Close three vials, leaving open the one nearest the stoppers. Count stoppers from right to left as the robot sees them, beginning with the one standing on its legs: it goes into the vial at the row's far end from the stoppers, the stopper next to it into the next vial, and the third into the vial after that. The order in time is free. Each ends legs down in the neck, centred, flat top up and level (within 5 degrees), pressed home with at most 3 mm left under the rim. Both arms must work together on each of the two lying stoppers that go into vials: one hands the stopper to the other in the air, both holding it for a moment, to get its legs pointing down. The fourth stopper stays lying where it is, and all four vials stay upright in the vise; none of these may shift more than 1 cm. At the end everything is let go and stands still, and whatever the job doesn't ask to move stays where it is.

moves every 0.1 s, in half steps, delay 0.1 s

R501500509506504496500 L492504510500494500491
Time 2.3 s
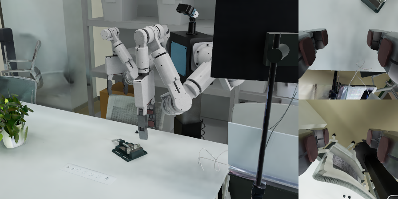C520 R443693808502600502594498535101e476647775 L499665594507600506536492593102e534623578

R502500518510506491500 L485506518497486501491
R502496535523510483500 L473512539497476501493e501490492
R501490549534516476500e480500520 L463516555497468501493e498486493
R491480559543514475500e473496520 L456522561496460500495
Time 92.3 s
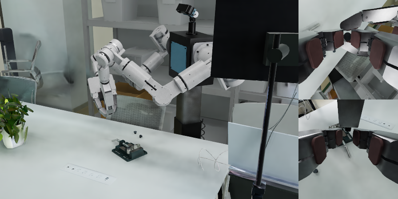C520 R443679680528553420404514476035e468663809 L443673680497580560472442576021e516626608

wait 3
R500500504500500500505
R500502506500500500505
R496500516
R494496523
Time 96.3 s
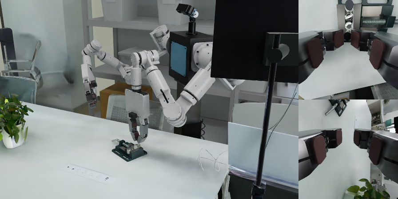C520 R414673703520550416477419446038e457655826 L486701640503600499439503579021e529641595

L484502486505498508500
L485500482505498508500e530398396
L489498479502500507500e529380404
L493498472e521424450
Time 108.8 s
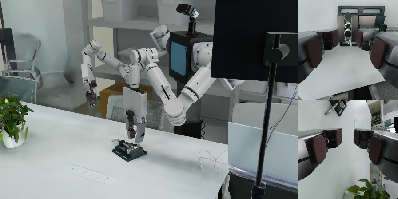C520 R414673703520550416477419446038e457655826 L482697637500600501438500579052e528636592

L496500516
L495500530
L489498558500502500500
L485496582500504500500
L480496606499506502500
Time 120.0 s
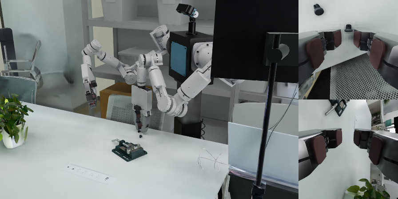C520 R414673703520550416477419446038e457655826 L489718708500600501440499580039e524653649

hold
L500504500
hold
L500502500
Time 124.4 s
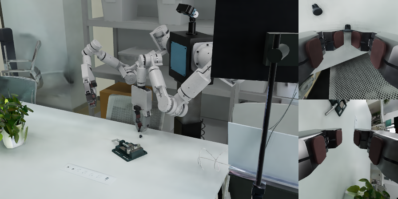C520 R414673703520550416477419446038e457655826 L488718709500600501441499581020e524653650

hold
hold
hold
L500494500500502500500
L501490498500504500500
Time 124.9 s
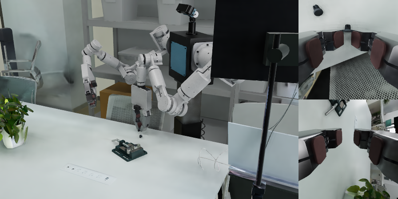C520 R414673703520550416477419446038e457655826 L488717708500600501441500581020e523652650

L496478494500510500500
L495468492500516500500
L485456484500522500500
L477448476500526500500
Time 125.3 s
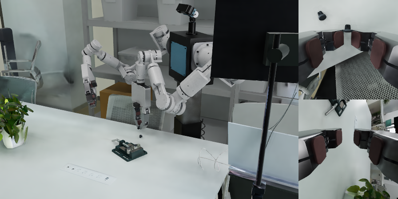C520 R414673703520550416477419446038e457655826 L487710706501600501452500588020e520648648

L465442468499524502500
L458440463499522502500
L451440459500518500500e464430459
L446440455500514500500e465422451
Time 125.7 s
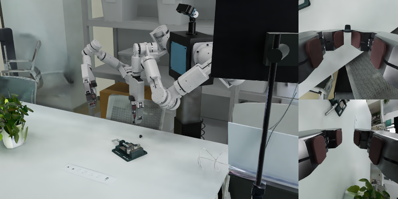C520 R414673703520550416477419446038e457655826 L479698699501600501468499595020e514637644

L442440449499510502500
L443442451501510503500
R513498494 L446448457512506502500
R526496488 L450454462522502504500e499474423
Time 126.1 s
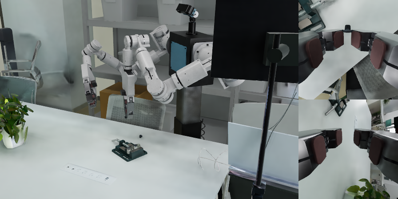C520 R415673703520550416477419446038e458656826 L467686689500600505476495597020e511626632

R549492477 L454462468537500505500e515504395
R569488468 L458468470547496507500
R584490458 L461476473551492506500
R590490452503500499500 L462478475555492507500
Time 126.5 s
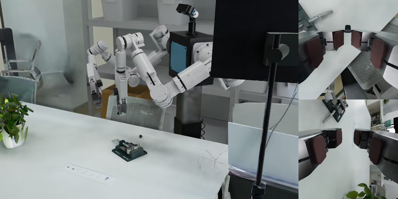C520 R428670696520550416477419446038e463661823 L458678684495593537476463590020e516631614

R573500452e533526461 L468482477549494505500
R553506454e531522462 L473488480543494505500
R534512459 L481490489531494503500
R519516466 L489496490519496501500
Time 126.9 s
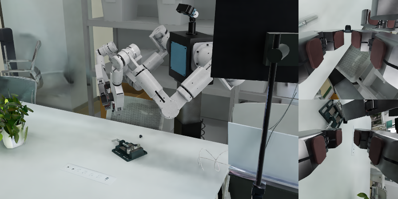C520 R440671686520551416477419446038e468666817 L452675681489576564475436572020e526642604

R508512477 L495498496508500501500
R505508487
R502504494
hold
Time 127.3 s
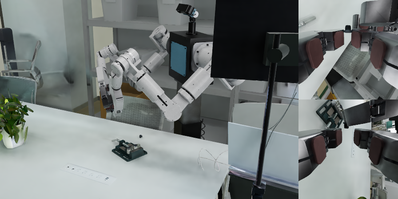C520 R441673683520551416476420446038e470666815 L452674680489573567475433570020e528644602

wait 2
R503502499
R504504500501502498500
R506504500501504498500
R506504500501506498500
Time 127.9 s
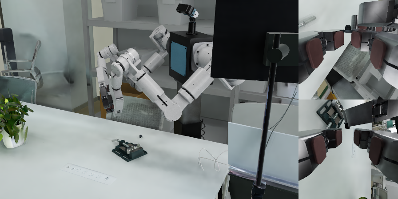C520 R441674683519551416475420445038e470667815 L452674680489573567475433570020e528644602

R504502501
hold
R501502496
R500504494
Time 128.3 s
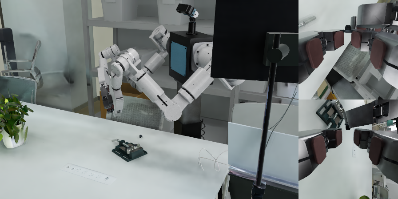C520 R442674683518551416474420446038e472668815 L452674680489573567475433570020e528644602

R501504492
R502506490
R504508489
R504508489
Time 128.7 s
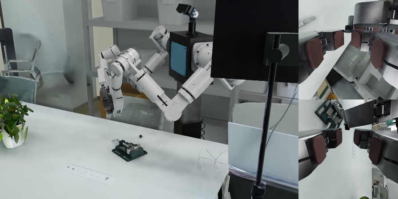C520 R442675681518551416473420446038e472668815 L452674680489573567475433570020e528644602

R502508488
R502508488
R503506491
R503504492
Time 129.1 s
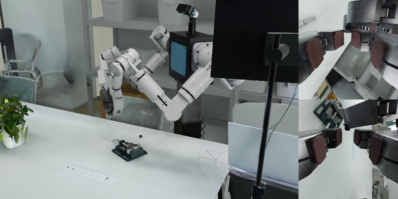C520 R443677679518551416473420446038e473669814 L452674680489573567475433570020e528644602

R501502496500500500496e493496506
Re493496508
hold
hold
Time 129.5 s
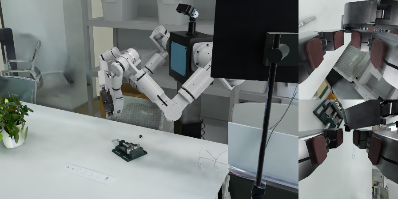C520 R444677678518551416474420446034e473669814 L452674680489573567475433570020e528644602

hold
hold
hold
hold
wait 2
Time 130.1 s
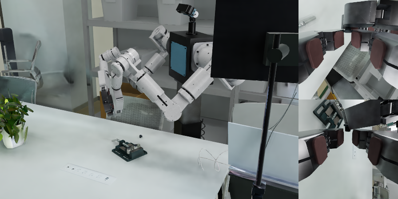C520 R444677678518551416474420446030e473669814 L452674680489573567475433570020e528644602

hold
hold
hold
hold
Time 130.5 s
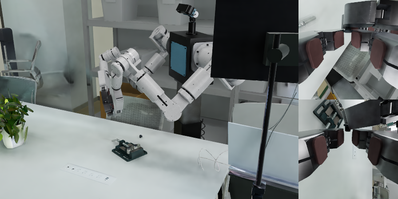C520 R444677678518551416474420446031e473669814 L452674680489573567475433570020e528644602

hold
hold
hold
R500500500500498500495
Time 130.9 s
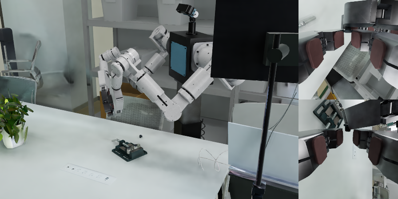C520 R444677678518551416474420446034e473669814 L452674680489573567475433570020e528644602

R499500502
hold
hold
hold
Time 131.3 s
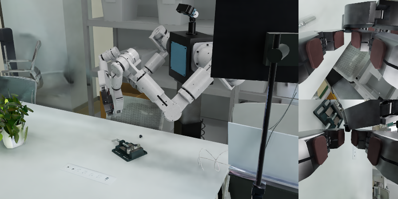C520 R444677678519551416474420446025e473668814 L452674680489573567475433570020e528644602

hold
hold
R500500500500500500496
hold
R500500500500500500507
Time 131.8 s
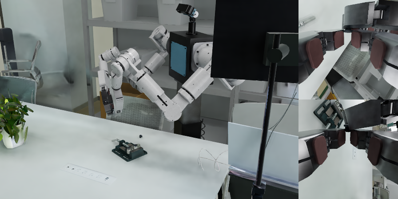C520 R444677678519551416474420446021e473668814 L452674681489573567476432569020e528644602

hold
hold
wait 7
R500500500500500500496
hold
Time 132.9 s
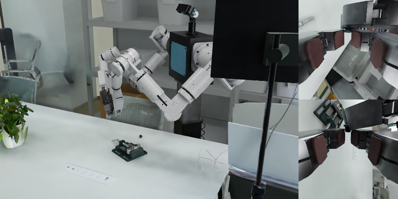C520 R444678678519551416474420445017e473668814 L451674681489573568476432569021e528644603

R500500500500500500506
hold
hold
hold
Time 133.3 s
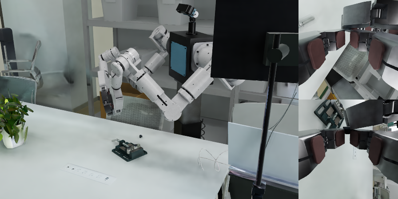C520 R444678678519551416474420445018e472668814 L451674681489573567476432570020e527644603

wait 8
L500500500500500500508
L500500500500500500508
L500498500500500500510
L500498500500500500507
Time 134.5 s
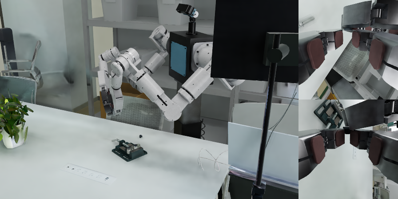C520 R444678678519551416474420445018e472668814 L451674681489573567476432570031e527644603

L499500502
L499502504
hold
L499502502
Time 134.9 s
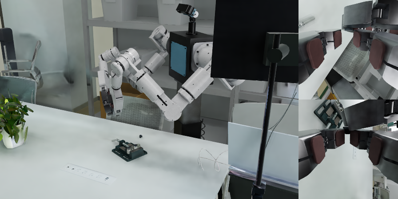C520 R444678678519551416474420445018e472668814 L451674681489573567476433570036e527644603

L499504504
L500504504
hold
L499502504
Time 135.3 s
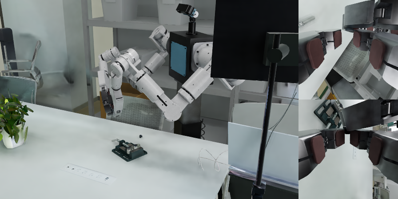C520 R444678678519551416474420445018e472668814 L452675681489573567476433570036e528645603

L499504504
L499504504
hold
hold
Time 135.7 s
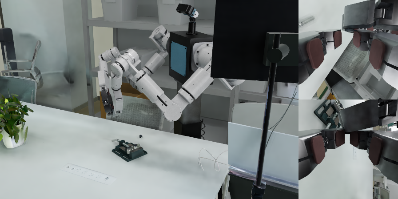C520 R444678678519551416474420445018e472668814 L451676682489573567475433570036e528645603

L499502502
L499502502
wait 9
L499500502
L499498504
hold
L499498504
L499498504
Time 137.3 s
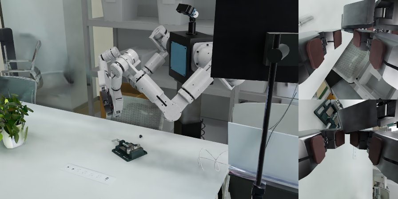C520 R444678678519551416474420445018e472668814 L451676683489573567476433570036e527645604

hold
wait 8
R500500500504500500500
R500500500508498501500
R498498499510496502500
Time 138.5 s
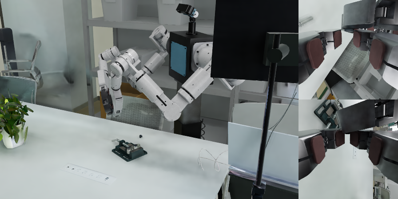C520 R443677678519553417475421444018e470666813 L451676683489573567476433570036e527645604

R500502500515496499500
R500500500517494500500
R498498499516494502500
R498498499517496500500
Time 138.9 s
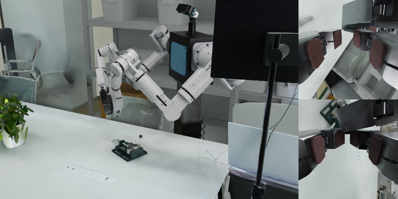C520 R443678679522562425477429434018e464658808 L451676683489573567476433570036e527645604

R500500500517496500500
R498498499513496500500
R498498499510496502500
R497500501506498500500
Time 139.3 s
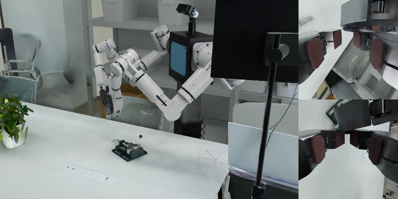C520 R443678679524570433479436426018e459650803 L451676683489573567476433570036e527645604

hold
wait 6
L501498498
L499496497
L498496499
